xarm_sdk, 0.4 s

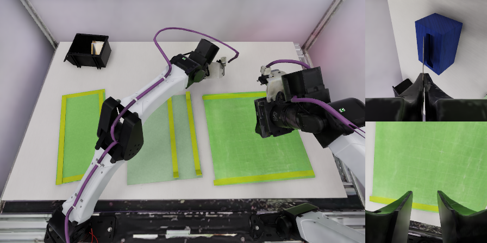R 260 -232 170, 50 14 -86, 27 -96 0, 35. L 547 -1 94, 73 2 -68, -68 -7 -73, 0. Camera 3 8 709, 45 -1 -89, -1 -100 1
right.set_servo_cartesian([260.2, -231.8, 169.6, 179.7, -31.1, 15.9])
right.set_gripper_position(362)
left.set_servo_cartesian([547.4, -0.7, 94.1, -133.3, -2.1, -86.8])
left.set_gripper_position(3)

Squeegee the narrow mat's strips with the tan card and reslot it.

right.set_servo_cartesian([260.2, -231.7, 169.6, 179.8, -31.0, 16.0])
right.set_gripper_position(372)
left.set_servo_cartesian([543.3, -3.1, 112.0, -132.6, -2.9, -86.7])
left.set_gripper_position(0)
